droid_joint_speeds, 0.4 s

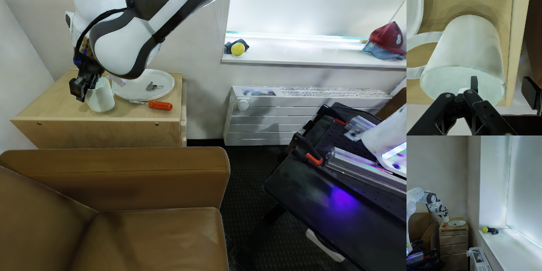R joints 32 69 4 -60 -8 162 -5, 725 520 127, 43 32 -85, -67 74 -6, 53. Camera 156 573 424, 48 -50 -72, -68 -73 6

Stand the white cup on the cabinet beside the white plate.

[-0.01, -0.51, -0.02, -0.61, 0.02, 0.10, 0.02, 0.01]
